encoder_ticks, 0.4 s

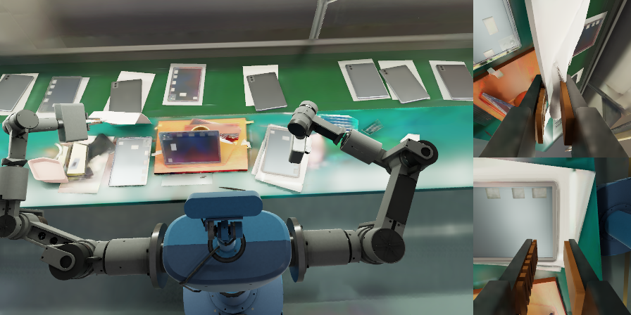R joints 13 63 -84 -79 -97 -18, 396 -264 169, -1 -1 -100, -97 24 1, 18. L joints -16 23 -65 -123 70 -76, 552 504 247, 56 -50 -66, 76 0 64, 8. Camera -167 -20 1159, 50 -2 -87, -4 -100 -1
2197,2761,1088,1150,940,1838,18,1868,2309,1304,648,2845,1187,8

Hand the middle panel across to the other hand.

2079,2790,1074,1052,1004,1872,18,1971,2089,1046,639,2740,1210,0
